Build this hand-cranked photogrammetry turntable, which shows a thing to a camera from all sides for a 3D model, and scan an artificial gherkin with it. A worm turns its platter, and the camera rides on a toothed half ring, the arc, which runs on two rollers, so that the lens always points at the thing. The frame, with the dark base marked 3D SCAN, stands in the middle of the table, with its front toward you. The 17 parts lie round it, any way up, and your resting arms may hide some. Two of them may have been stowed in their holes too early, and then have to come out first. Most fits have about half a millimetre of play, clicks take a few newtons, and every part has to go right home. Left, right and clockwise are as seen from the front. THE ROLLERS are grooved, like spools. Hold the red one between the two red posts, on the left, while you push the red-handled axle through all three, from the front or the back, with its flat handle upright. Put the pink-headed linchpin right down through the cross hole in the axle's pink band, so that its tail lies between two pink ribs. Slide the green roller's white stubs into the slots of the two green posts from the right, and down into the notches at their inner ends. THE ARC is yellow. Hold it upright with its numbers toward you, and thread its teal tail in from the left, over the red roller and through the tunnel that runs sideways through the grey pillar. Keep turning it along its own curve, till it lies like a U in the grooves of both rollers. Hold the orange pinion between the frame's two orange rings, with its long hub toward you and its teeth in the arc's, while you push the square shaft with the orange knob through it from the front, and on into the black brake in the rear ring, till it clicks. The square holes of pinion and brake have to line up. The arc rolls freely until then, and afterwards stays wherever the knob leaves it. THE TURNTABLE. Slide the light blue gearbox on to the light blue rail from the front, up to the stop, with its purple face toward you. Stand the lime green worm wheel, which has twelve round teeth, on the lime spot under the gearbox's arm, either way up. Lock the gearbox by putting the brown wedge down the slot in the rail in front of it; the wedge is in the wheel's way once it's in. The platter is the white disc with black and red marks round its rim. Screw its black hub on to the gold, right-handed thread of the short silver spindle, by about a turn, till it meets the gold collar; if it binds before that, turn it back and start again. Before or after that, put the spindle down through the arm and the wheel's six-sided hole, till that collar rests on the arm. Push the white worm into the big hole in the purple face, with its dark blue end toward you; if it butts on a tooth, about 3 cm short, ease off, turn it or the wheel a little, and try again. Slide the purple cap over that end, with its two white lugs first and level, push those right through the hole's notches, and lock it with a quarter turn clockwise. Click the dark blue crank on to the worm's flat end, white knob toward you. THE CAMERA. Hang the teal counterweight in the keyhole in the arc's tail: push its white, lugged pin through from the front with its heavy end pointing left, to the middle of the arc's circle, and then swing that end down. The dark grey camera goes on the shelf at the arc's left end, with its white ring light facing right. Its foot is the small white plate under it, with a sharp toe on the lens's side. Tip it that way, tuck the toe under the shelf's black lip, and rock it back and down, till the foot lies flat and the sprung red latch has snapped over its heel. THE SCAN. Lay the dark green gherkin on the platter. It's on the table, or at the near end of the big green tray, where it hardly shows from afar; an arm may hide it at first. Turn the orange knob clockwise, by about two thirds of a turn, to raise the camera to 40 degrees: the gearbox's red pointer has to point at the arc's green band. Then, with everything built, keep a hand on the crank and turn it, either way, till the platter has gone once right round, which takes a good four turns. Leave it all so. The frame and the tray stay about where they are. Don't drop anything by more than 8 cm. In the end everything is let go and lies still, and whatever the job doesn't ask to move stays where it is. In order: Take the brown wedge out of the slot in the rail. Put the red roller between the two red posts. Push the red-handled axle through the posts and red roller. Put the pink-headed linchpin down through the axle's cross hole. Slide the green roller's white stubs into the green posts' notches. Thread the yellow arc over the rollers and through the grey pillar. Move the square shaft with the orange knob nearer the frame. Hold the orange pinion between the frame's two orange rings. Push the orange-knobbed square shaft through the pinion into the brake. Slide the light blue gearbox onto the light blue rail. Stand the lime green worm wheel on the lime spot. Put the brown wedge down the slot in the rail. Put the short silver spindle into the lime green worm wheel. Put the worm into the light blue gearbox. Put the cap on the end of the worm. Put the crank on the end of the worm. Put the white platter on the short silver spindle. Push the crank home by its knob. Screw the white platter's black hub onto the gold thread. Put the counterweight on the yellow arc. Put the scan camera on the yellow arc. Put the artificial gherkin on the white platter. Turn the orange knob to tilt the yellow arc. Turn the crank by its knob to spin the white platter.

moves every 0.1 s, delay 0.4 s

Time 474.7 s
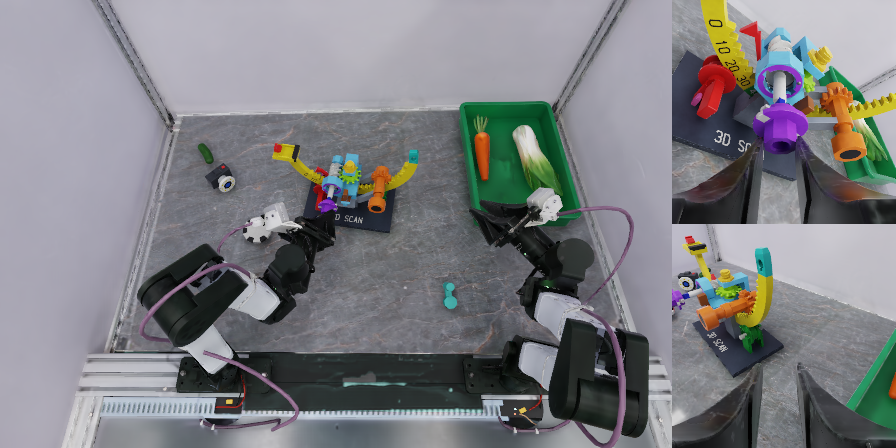C561 R564686363437485576577500564025 L487705373519501598570430487024

L499500503
L500500504
L501500504
L501500505
L501499506
L501500506
L501500506
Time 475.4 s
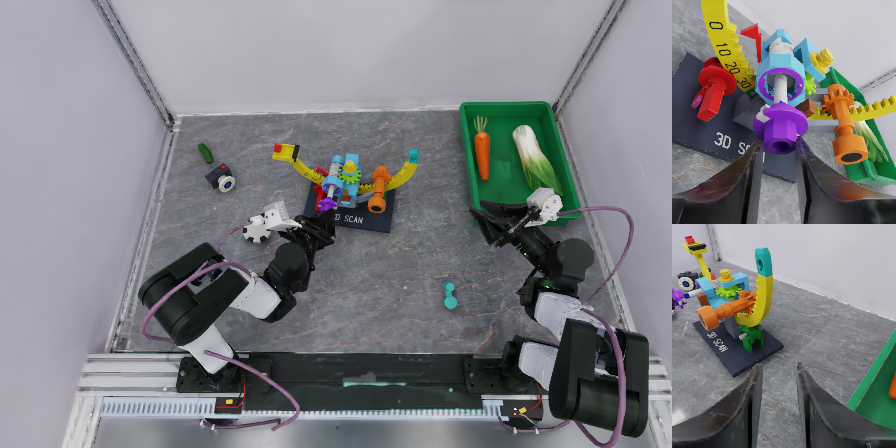C561 R564686363437485576577500564025 L487705374519502598570430488024

L501500506
L501500507
L501500507
L502500507
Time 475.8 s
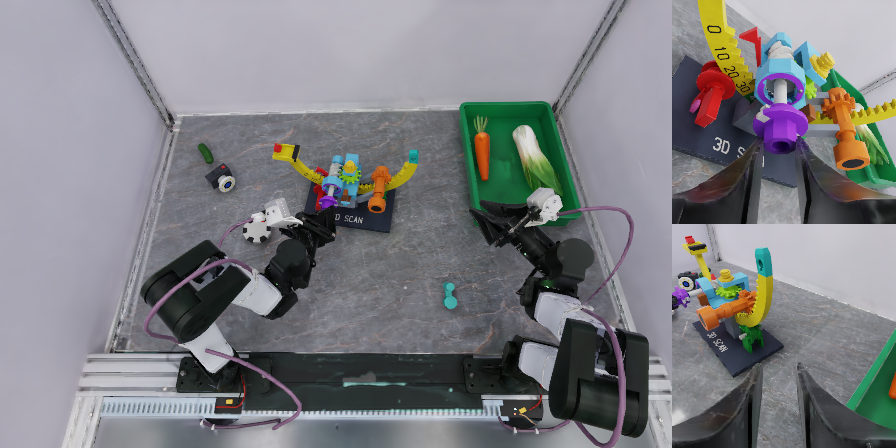C561 R564686363437485576577500564025 L487705376519501598570430488024

L501499506
L501500506
L501500507
L501500507
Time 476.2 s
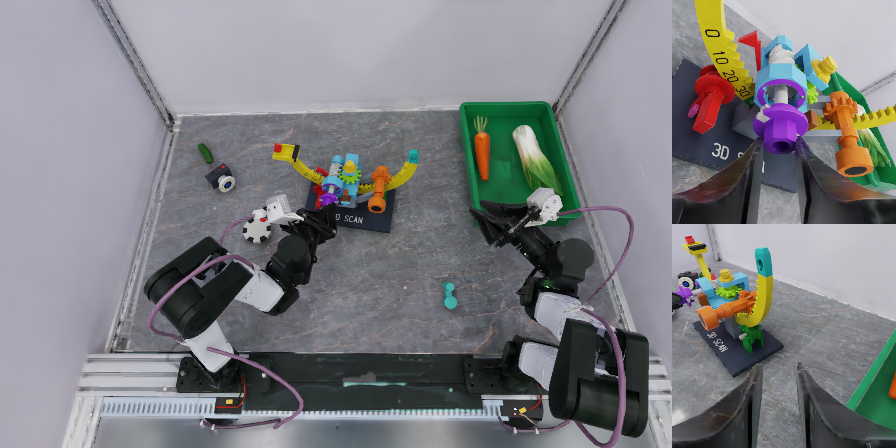C561 R564686363437485576577500564025 L487705378519501598570430488024

L501499507
L501499506
L501499507
L501500507
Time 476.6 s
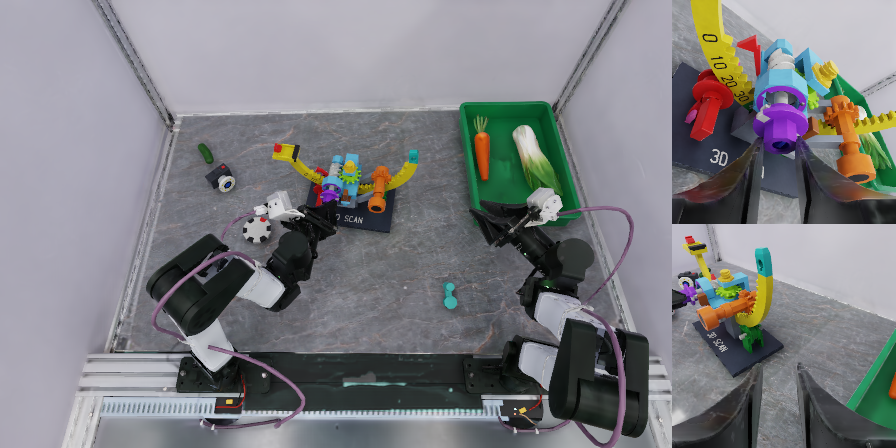C561 R564686363437485576577500564025 L488705380519502598570430488024

L502500507
L501499507
L501499507
L501499507
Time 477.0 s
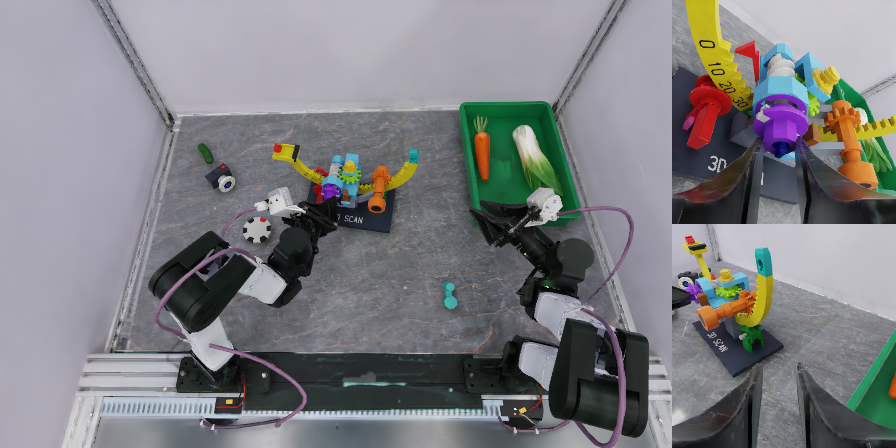C561 R564686363437485576577500564025 L488705382519502598570430488024

L501500505
L500499503
hold
hold
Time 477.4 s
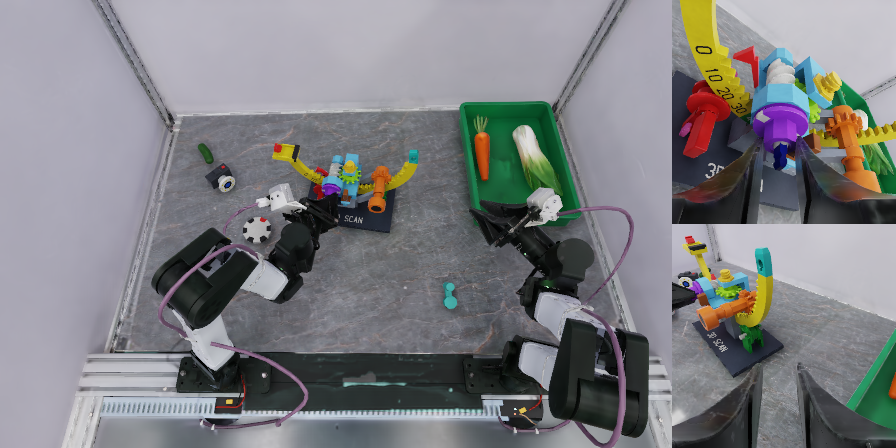C561 R564686363437485576577500564025 L488705384519502598570430488024

hold
hold
hold
L500500500
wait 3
L501500500501500503490
L503500499501501507490
L503500499502501510490
L503500499502501513490
L503499499503500516490
L503499499503500519490
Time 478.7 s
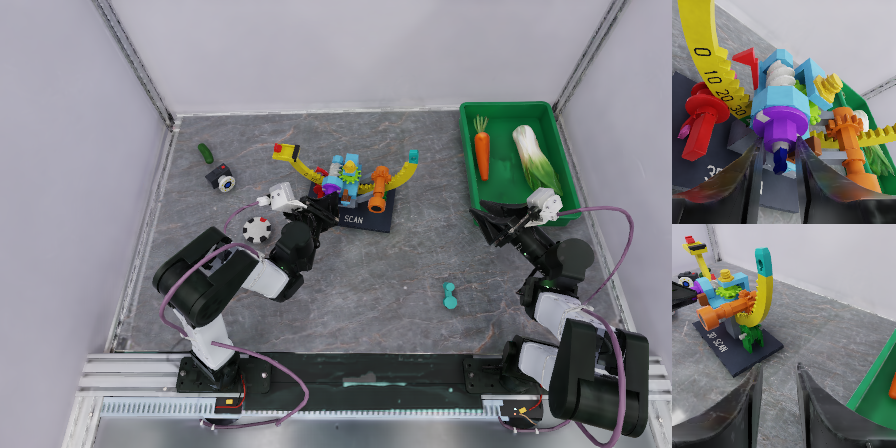C561 R564686363437485576577500564025 L489705385519502598570430488023

L503499499504500524490
L502499500504499528490
L502499500505499531490
L502499500505499532490
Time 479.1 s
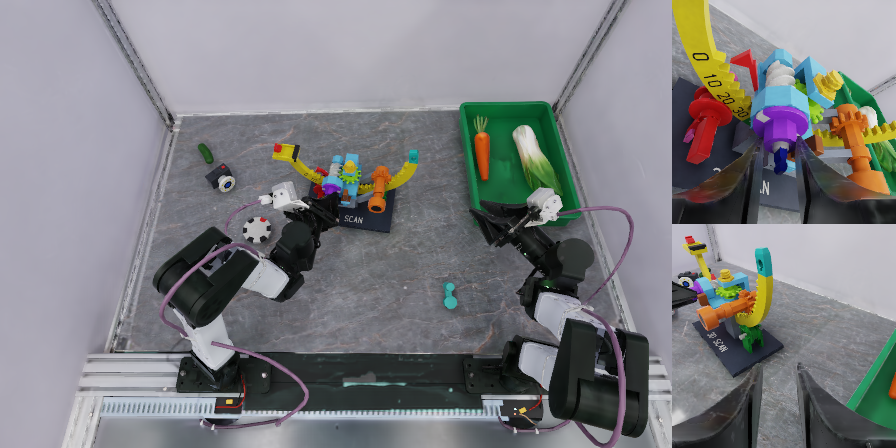C561 R564686363437485576577500564025 L489705385519501598577437486024

L502499500505500533490
L502499500505500533490
L503499499505500533490
L503499499504500533490
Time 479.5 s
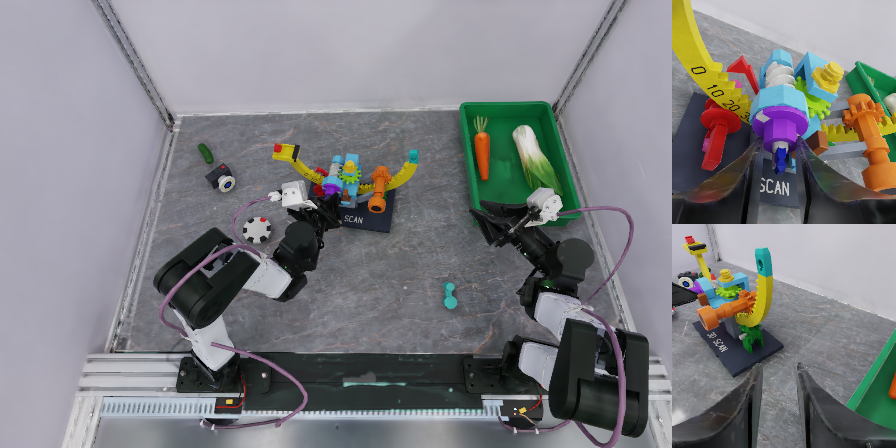C561 R564686363437485576577500564025 L489705385519501598589457483024

L503499499505500533490
L502499500505499533490
L503499500505500532490
L502500500505499532490
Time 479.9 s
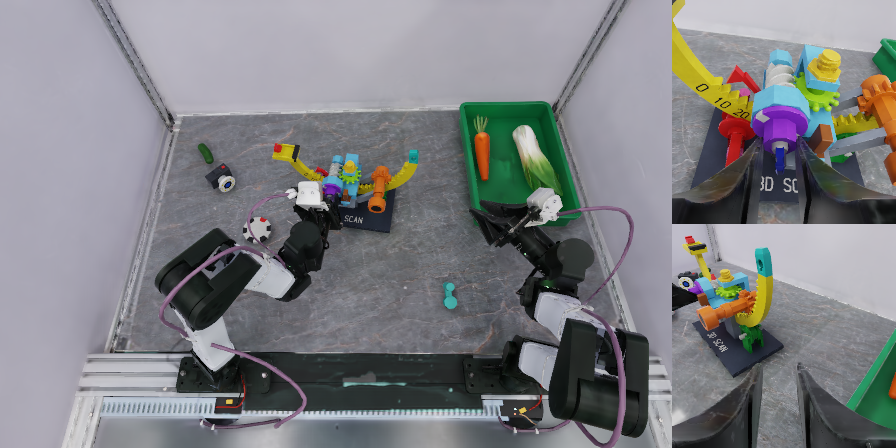C561 R564686363437485576577500564025 L489705385518501598597484482024

L502500500505499532490
L503500499505499532490
L503500499505500531490
L503500499505500529490
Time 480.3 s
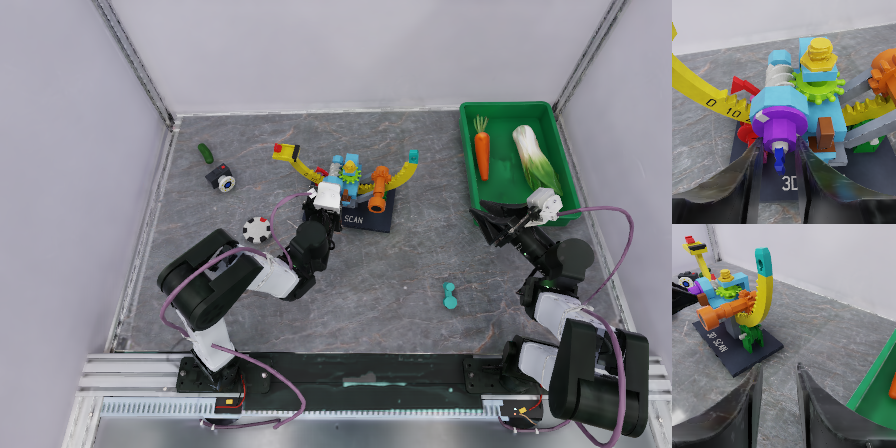C561 R564686363437485576577500564025 L489705385518502598598512482024

L503499499504500525490
L504499499504500520490
L504499499503501517490
L504499499503501515490
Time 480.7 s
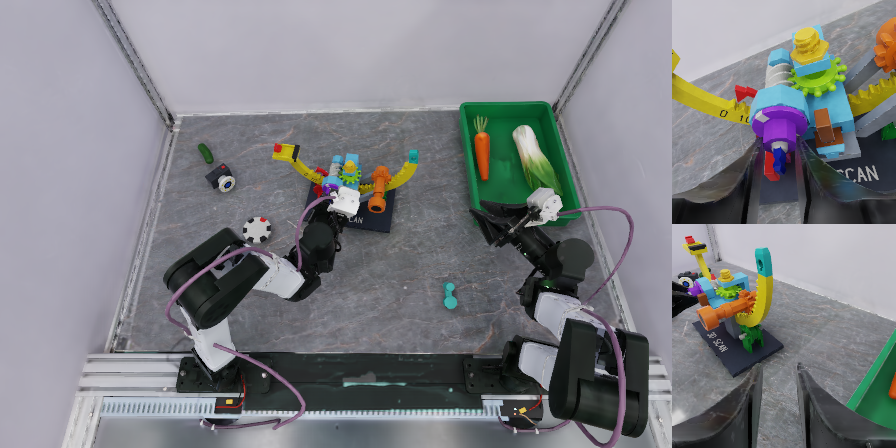C561 R564686363437485576577500564025 L489705384517502598591539483024

L504499499503501515490
L504499499503501514490
L504499499503501514490
L504499499503500514490
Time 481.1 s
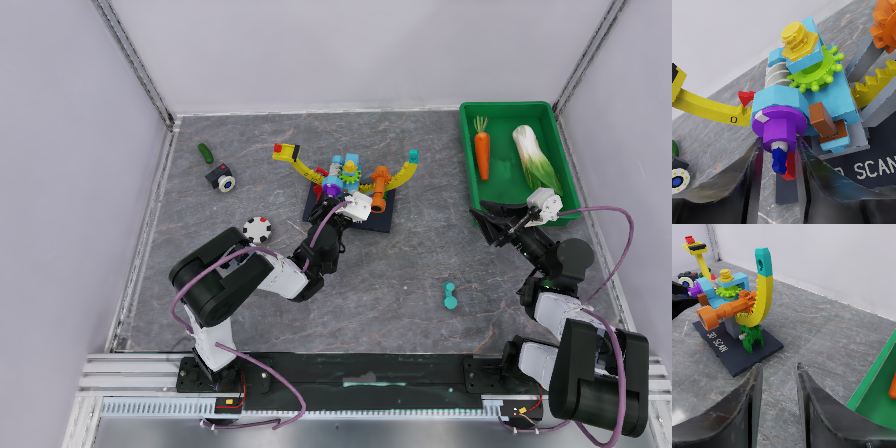C561 R564686363437485576577500564025 L489705384517502599583554485023

L504499499503500514490
L504499499503500514490
L504499499503501514490
L504499499503501514490
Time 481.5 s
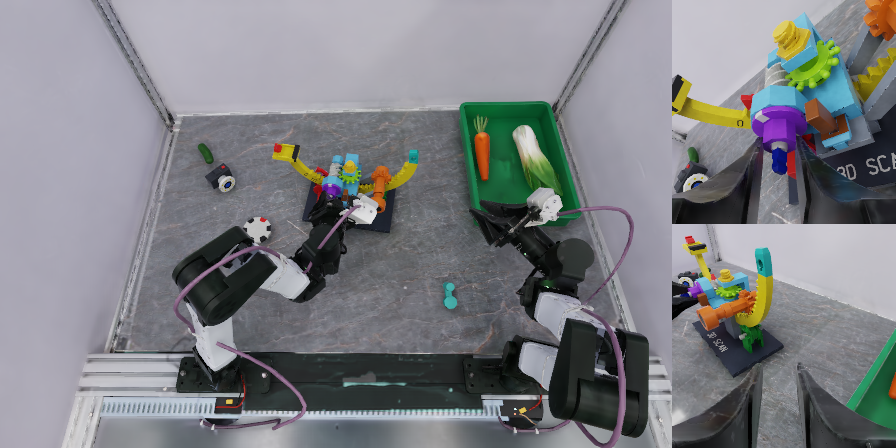C561 R564686363437485576577500564025 L489706384517502598575564486024

L504499499503501513490
L500500500500500500490
L500500500500500500490
hold
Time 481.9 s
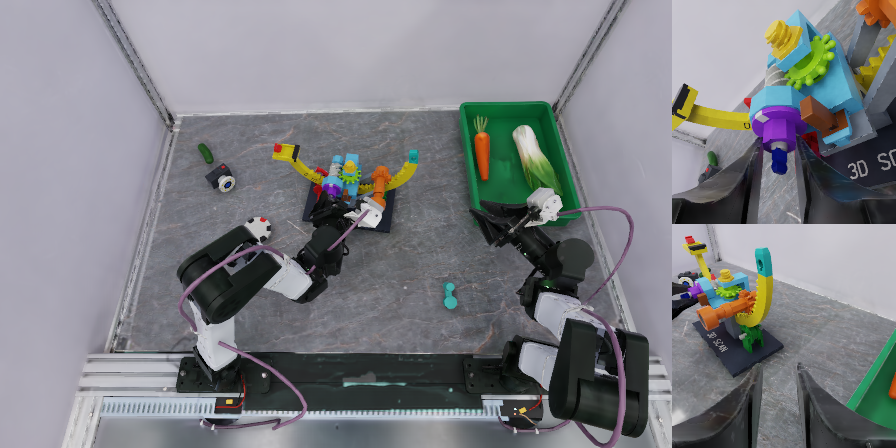C561 R564686363437485576577500564025 L489706384517501599568573487023

hold
L500500500500500500514
L500500500500500500514
L500500500500500500512
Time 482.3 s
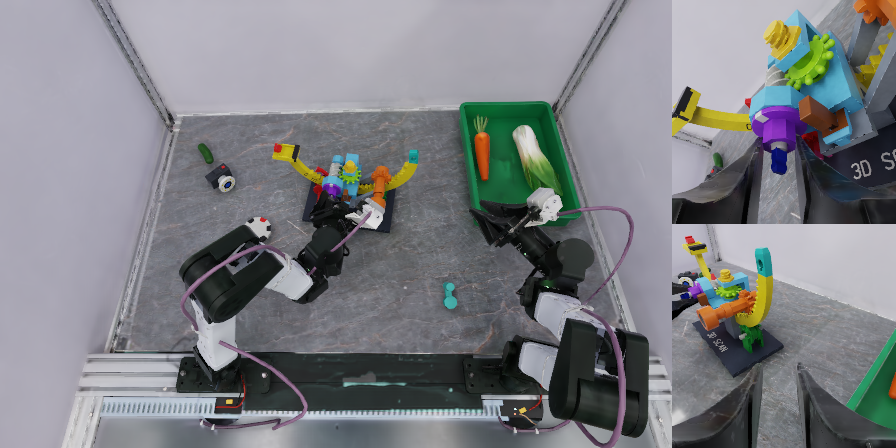C561 R564686363437485576577500564025 L489706384517501599567574488023

hold
hold
hold
hold
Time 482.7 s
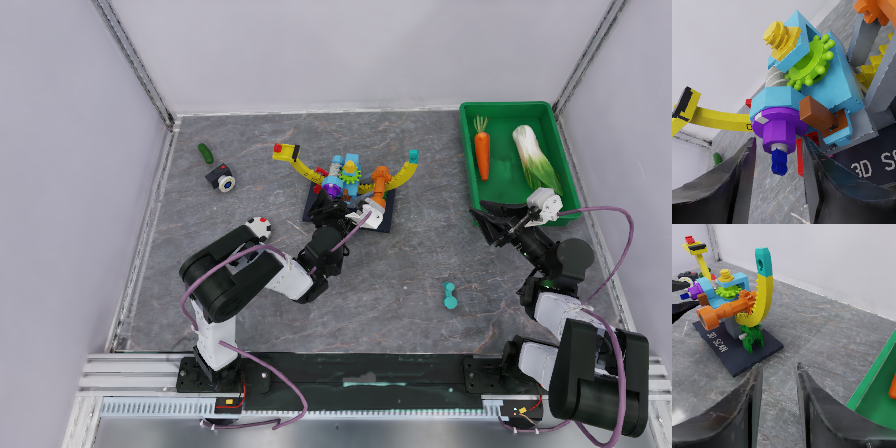C561 R564686363437485576577500564025 L490705385517501599567574488036

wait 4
L498500491
L496500482
L496501472499500500521
L496499466499500499521
L507493461495500494515
L514493460490499490500
L513497465488499490500
L509502462485497493500
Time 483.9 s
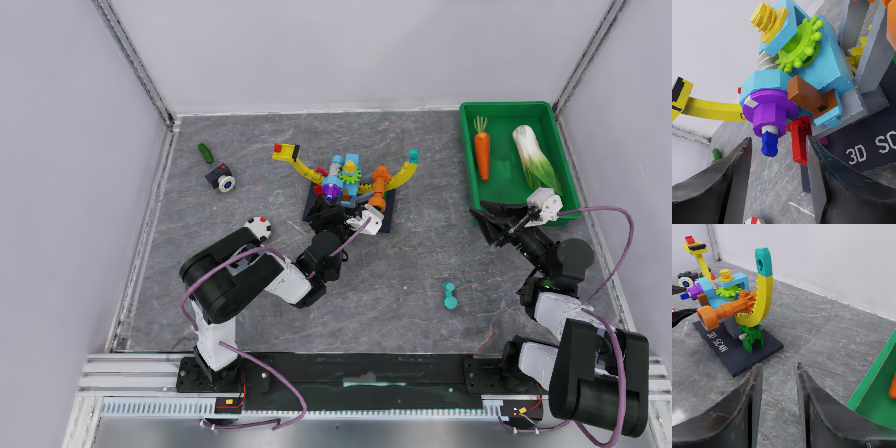C561 R564686363437485576577500564025 L489709379518504598564575485056

L505504460484496495500
L504503456483495496500
L495497453484495497500
L484495454484493500500
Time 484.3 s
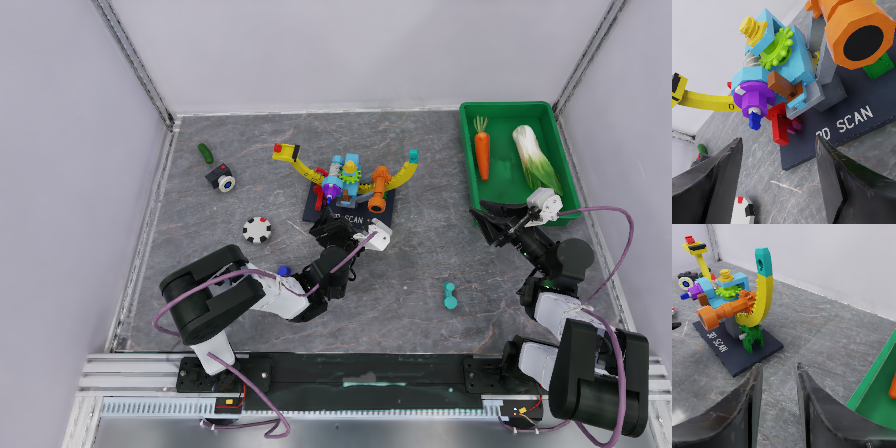C561 R564686363437485576577500564025 L495706368523511597569568476057

L474495455485492503500
L464494461486491507500
L454495466486491512500
L450496473488491514500
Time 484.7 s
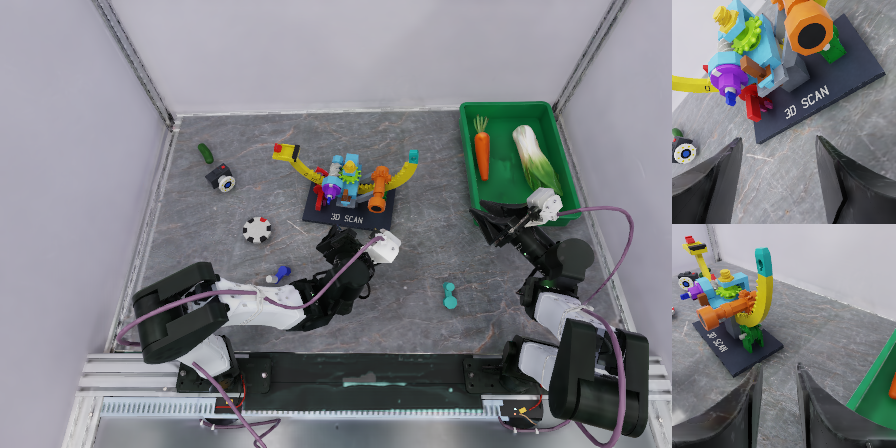C561 R564686363437485576577500564025 L498705356524525594572560466057

L445498481487491517500
L443501487485492520500
L445506493482493521500
L448509497480494520500
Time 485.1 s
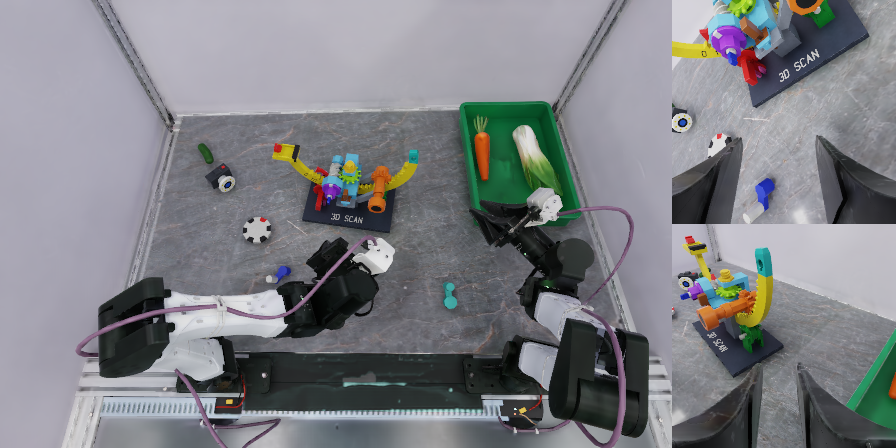C561 R564686363437485576577500564025 L491701346518539590572558461057

L455514500478496518500
L461516501477498515500
L469519503475500513500
L474522504474502511500
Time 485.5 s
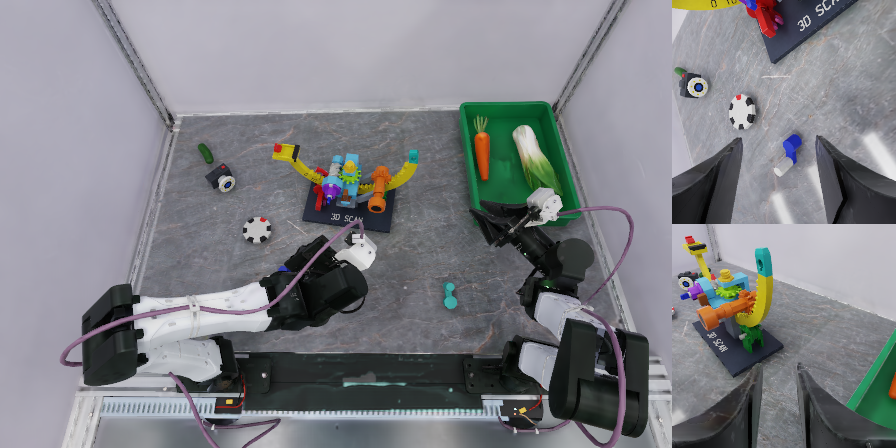C561 R564686363437485576577500564025 L478701344505554584565563456057

L480526505473504509500
L482528506472505505500
L486527506473506501500
L488527506473506497500
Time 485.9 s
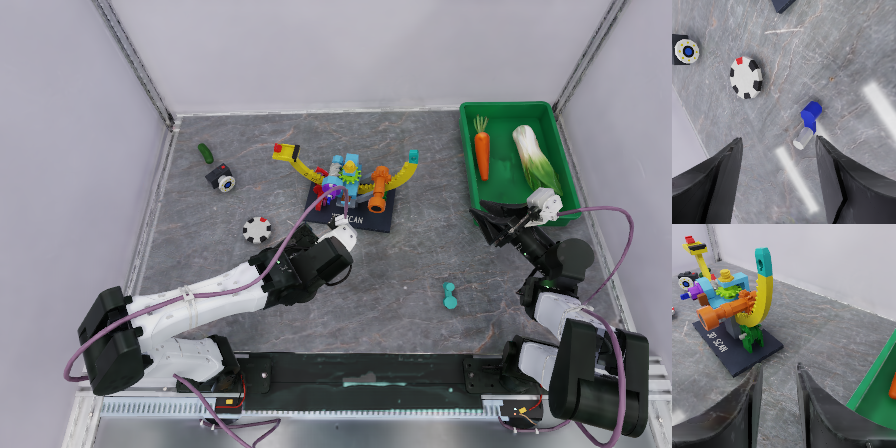C561 R564686363437485576577500564025 L468706347494571570562558447057

L492526502474505494500
L495524499476504492500
L499517496482504493500
L500513492484503493500
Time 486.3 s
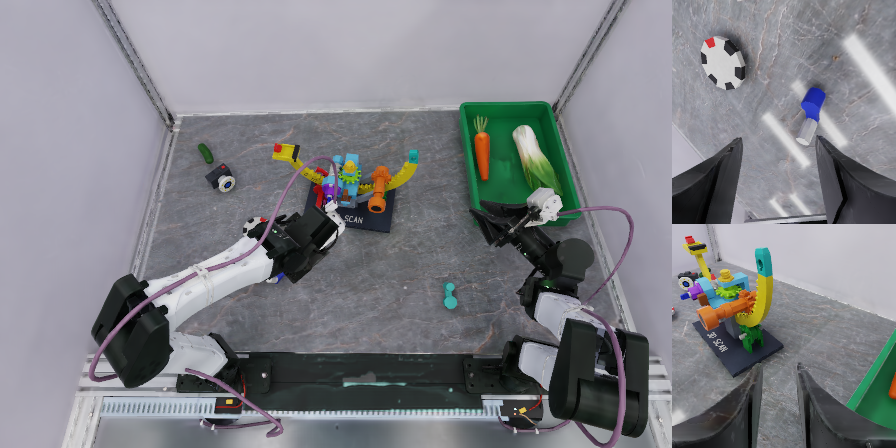C561 R564686363437485576577500564025 L462714351491587549563543435057

L500510490485502493500
L499510490485500493500
L498508491488500496500
L499506489489500496500
